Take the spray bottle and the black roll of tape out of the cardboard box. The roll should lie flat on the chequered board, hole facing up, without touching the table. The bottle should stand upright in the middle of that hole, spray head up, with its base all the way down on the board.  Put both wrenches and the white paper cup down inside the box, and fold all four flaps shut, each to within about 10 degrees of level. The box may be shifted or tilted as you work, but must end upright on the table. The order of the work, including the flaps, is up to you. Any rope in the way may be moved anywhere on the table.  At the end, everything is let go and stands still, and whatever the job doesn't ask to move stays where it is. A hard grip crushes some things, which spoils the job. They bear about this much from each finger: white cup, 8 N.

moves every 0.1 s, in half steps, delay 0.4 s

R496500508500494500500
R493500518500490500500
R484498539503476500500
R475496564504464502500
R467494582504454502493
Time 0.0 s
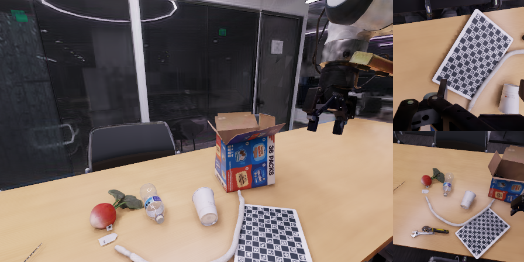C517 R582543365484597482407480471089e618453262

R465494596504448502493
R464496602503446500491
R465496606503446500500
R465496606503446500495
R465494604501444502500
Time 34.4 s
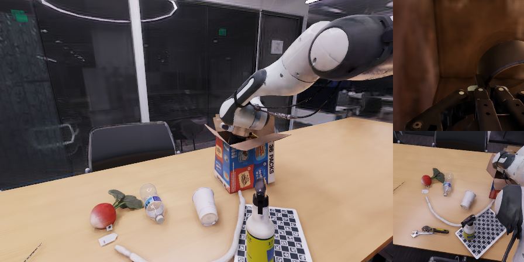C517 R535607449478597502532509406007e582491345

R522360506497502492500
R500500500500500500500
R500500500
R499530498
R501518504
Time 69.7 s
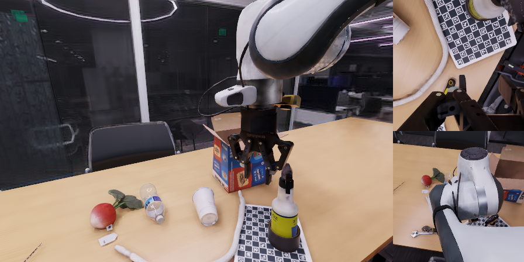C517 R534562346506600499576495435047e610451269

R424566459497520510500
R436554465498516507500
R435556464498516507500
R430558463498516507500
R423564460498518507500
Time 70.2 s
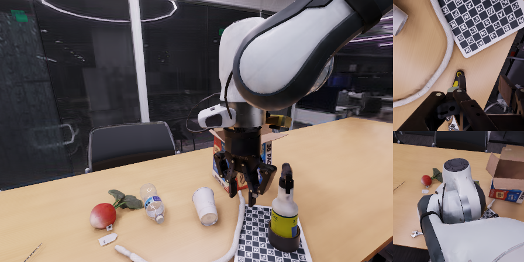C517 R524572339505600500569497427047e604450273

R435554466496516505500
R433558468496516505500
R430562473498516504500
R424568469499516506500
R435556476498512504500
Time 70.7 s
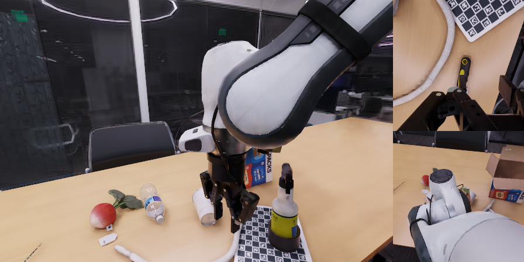C517 R515581332503600500561498421047e597450279

R442566479498510504500
R445576484498510504500
R445582484498510504500
R454568485496508505500
R461564492496504505500
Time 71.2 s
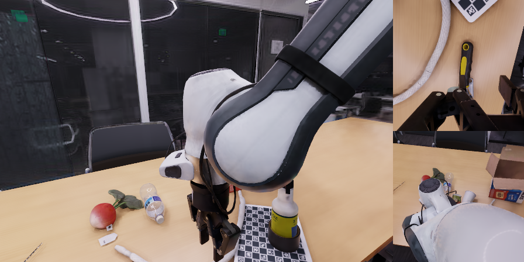C517 R506591325502600500554499416047e589452286

R469556498
R474552502
R474548502
R476542501
R476536501
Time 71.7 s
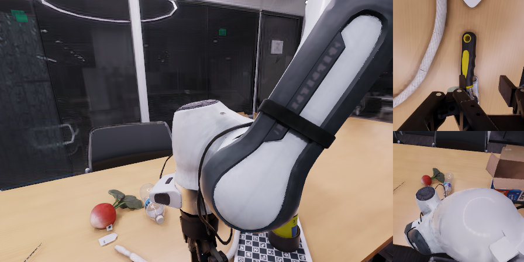C517 R502603322502600500550499413047e580456295

R477532502
R478528501498502504500
R478528501
R478528501
R480522503
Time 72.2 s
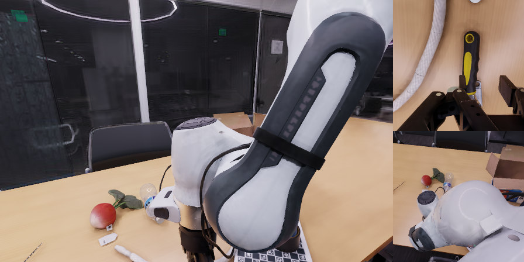C517 R501609322502600500550499413047e576459299

R480518503
R480512503
R481508502
R481508502
R482508503
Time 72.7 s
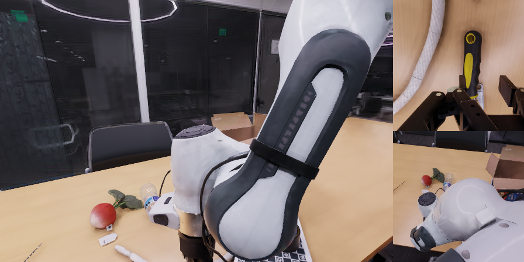C517 R501613322502600499549498413047e573460301

R487508502
R491506502
R496504501
hold
hold
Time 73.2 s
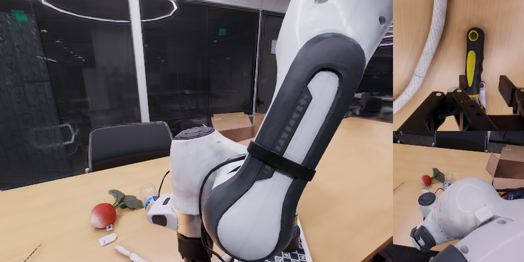C517 R499613322501600499549499413047e572461302

hold
hold
R501510502
R501522502502502499500
R500534500
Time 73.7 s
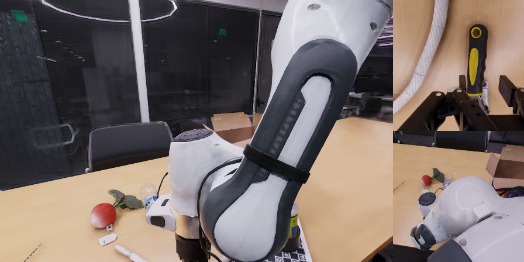C517 R498614322500600498549499413047e571462303

R499538498
R496538498
R496532498
R494528499
R494522499500502500500
R496520501
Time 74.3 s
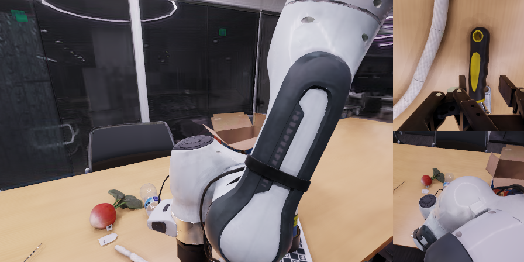C517 R499618323500600500549499413047e569464305

R497518500
R497516500
R497510500
R497508500
R497504500
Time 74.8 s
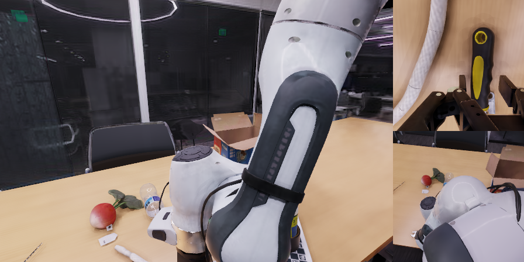C517 R498623323500600499548499412047e566466307

R499504498
hold
hold
R499502498500500500460
R499502498500500500460
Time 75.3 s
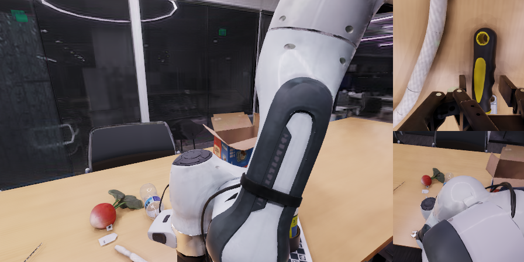C517 R498624323500600499548499412047e565467307

R499502498500500500460
R499502498500500500466
R499500498500500500474
R500500500500500500474
R500500500500500500474
hold
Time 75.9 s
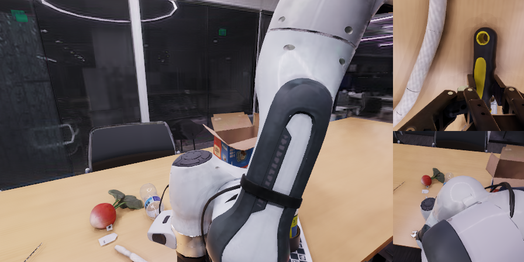C517 R498625323500600499548499412027e564467307

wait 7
R500486500
R500470500
R502430503
R503388508
R516358525
R528340544
R546346568503500498490
R558360581
R566376595504500499490
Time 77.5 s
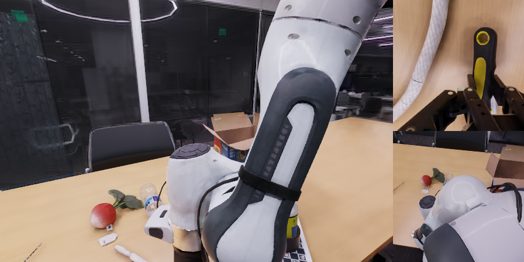C517 R496619323499600499547499412027e568465306

R568388601
R569394606
R565396606500498500490
R559394608501500502490
R555394606
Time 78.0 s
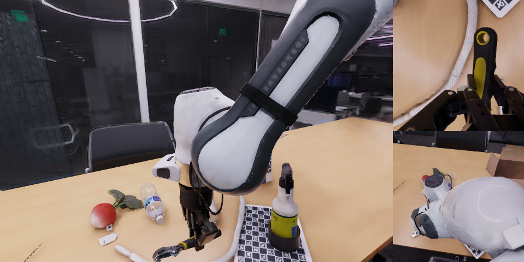C517 R500596339499600502546502411027e582456297

R552394603500498503490
R551394602498498501490
R548398601498498501490
R547400602498498501490
R542414593
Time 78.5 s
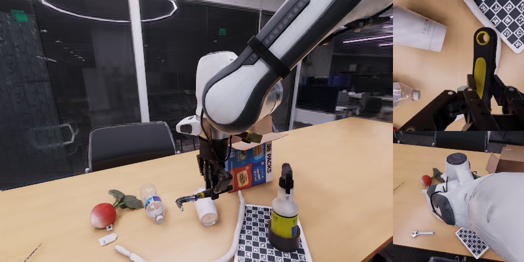C517 R511579362499600506545506411027e590453293

R540426583497498502490
R534438575
R520460547495496504490
R517466550494496502490
R519468556494496502490
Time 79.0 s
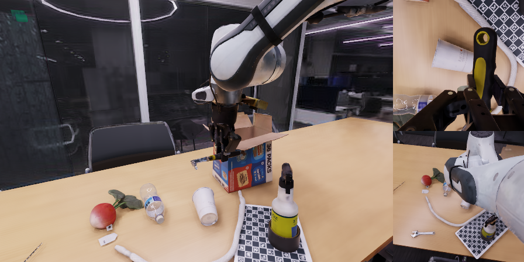C517 R520563384499600509543509410027e593452294

R524464569496496501490
R519470556497496502490
R522472559496496501490
R524472565496496501490
R526470575496494501490
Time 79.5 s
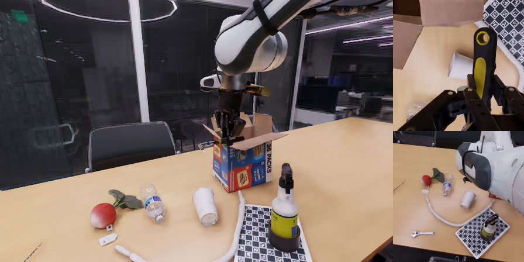C517 R525556397498599511543511410027e593453297

R522474559496494501490
R524478565496496501490
R523480568496496501490
R527478580497496502490
R522482563497494502490
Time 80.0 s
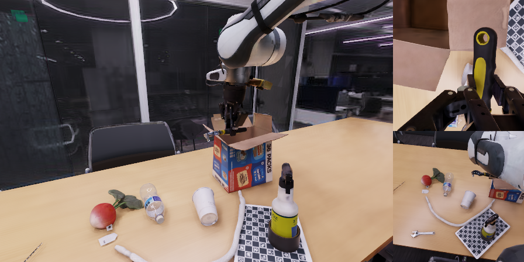C517 R530553409498599512542512410027e592455303

R525482566496494501490
R524482569494494502490
R526480581495494504490
R519482566495496504490
R520484570495496504490
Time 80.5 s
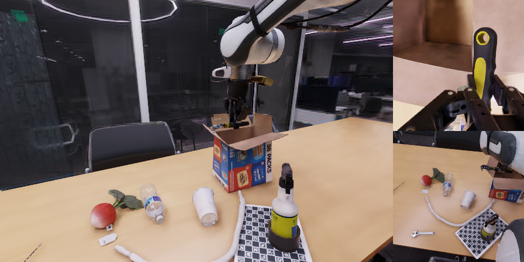C517 R535551423498599513541513410027e591458311

R520484573495496504490
R523482580496494505490
R517482562496494505490
R518494564496494505490
R517504570495494506490
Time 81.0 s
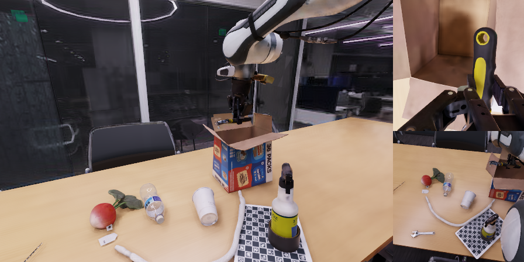C517 R541550436498599514541513410027e590462319

R514506562495494506490
R513526558495496506490
R511544554495496506490
R504538539495496506490
R499550528496494508490
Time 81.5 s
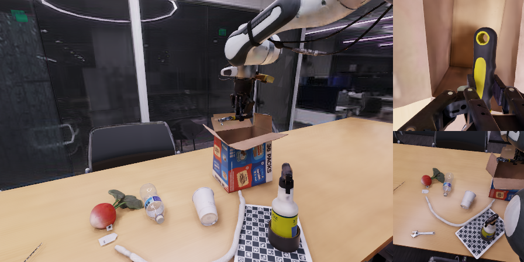C517 R546550449499599515541514410027e589468328

R496560521498494507490
R495566516499494508490
R494574512499496508490
R496580508499496508490
R498578501499496508490
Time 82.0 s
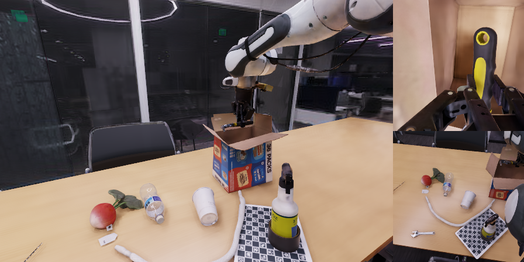C517 R549561457500599513541512410027e588476336

R499580498499496508490
R500580497499496508490
R500564497500496507490
R500566497500496507490
R500568497500496507490
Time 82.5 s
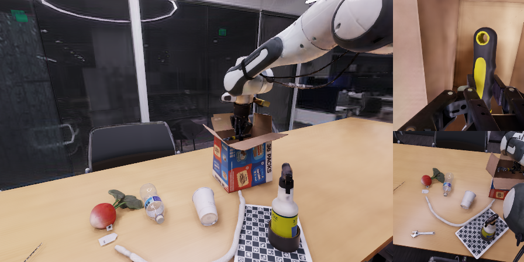C517 R548578459500599513541512410027e587482340

R500552497500496507490
R502558499499496506490
R502564499499496506490
R503552500499496506490
R501554502500498507490
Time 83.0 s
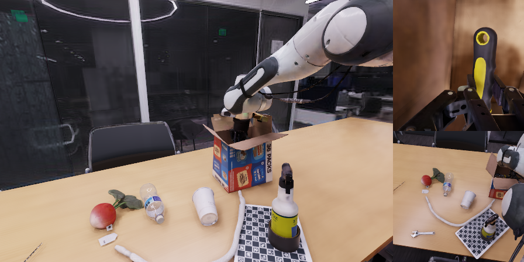C517 R548594458499599513542512410027e586487344

R502550503500498507490
R502546503499498506490
R502532503499498506490
R501524504499498506490
R500516507500498507490
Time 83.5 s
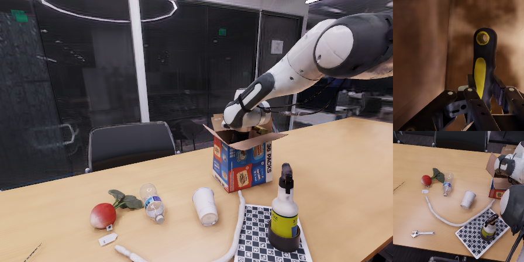C517 R548607458499599513542512410027e585492347

R500512510502498506490
R500510510502498506490
R500508510499498506490
R502504509499498506490
R500502510499498506490
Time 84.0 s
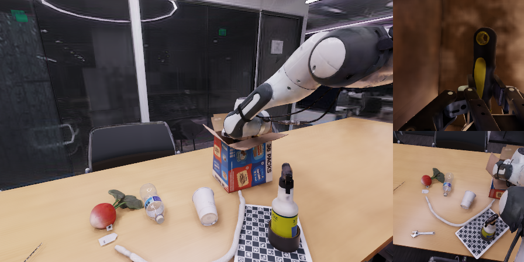C517 R548616457499599513542512410027e584496349

R500504510501498504490
R500500510502498506490
R500498510502498506490
R500494510499498506490
R502492509499498506514
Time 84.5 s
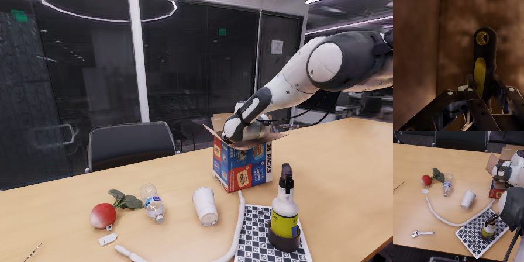C517 R548619457499599512542512410027e584498350

R502490509499498506512
R502488509499498506512
R500490507499498506505
R502492503
R501496502
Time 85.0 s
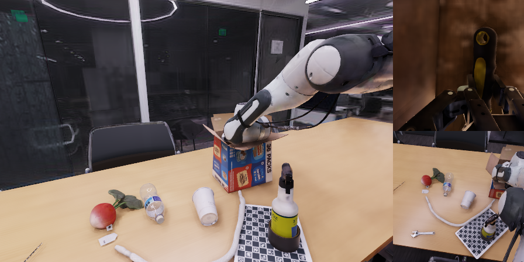C517 R548621457498599513542513410030e584499350

R498498497
R495498496
R494498495
R495498496
R498498497
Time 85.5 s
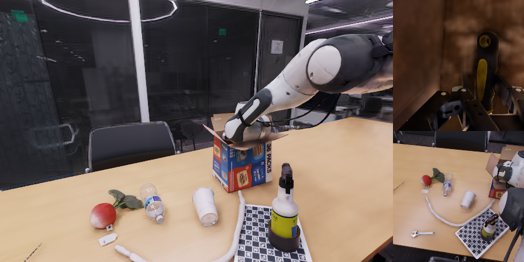C517 R549620459497599514542514410039e584499351

hold
hold
hold
hold
hold
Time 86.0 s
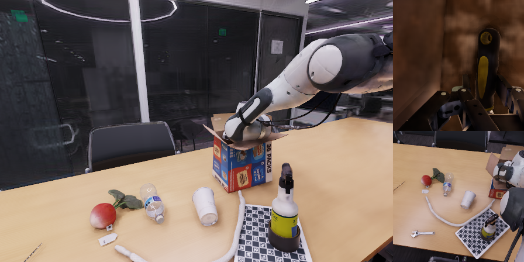C517 R548620459495599513542514410039e585499351

R502460499
R502422499
R500380497
R501350494
R503336490
R503336488
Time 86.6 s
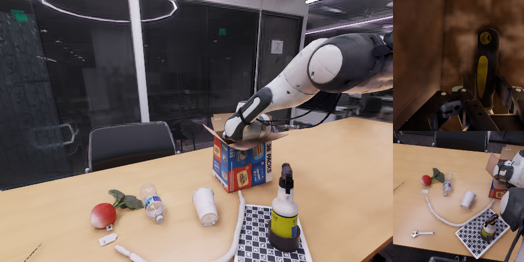C517 R548618459496599513542513410039e585498350

R505344484
R505350486
R505356486
R503360488
R498374477
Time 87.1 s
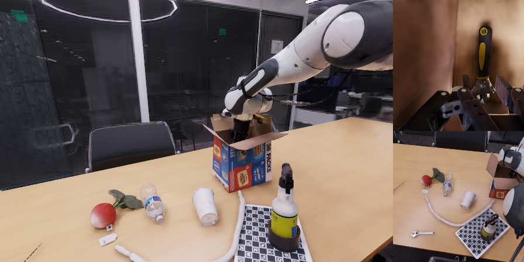C517 R548591460496599513543514411039e587487344

R492388466
R485418446499500498500
R480440430
R485468436
R484490422499502498500
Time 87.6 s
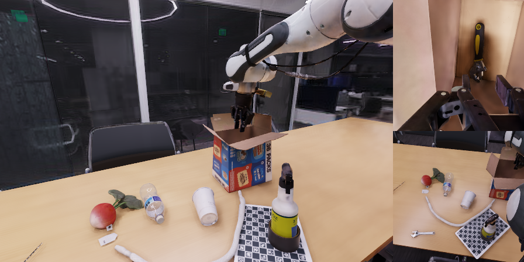C517 R548563458496599513543513411039e589477337

R484502412
R482508406
R478510401502504499500
R476512398
R475512396504504499500
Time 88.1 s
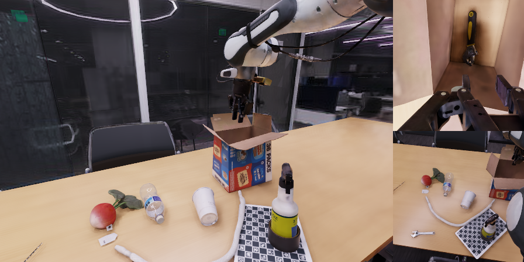C517 R543552448495599511546512412039e589470330

R486510421504504499500
R487512422504504499500
R486514421506504498500
R480518413506504498500
R484514432507506500500
